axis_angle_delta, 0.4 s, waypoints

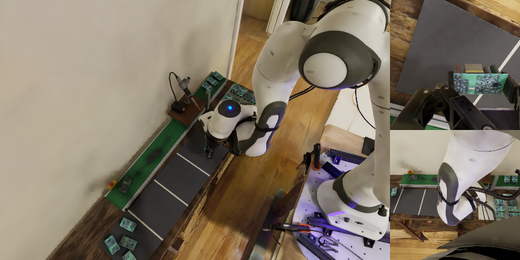R 492 33 80, 15 5 -99, -33 94 0, 62. Camera 311 430 993, 27 -43 -86, -85 -53 0

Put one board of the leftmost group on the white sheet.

position: 0.3 -16.3 -0.2; rotation: 0.06 -0.25 -0.97 21.6; gripper: 2.1
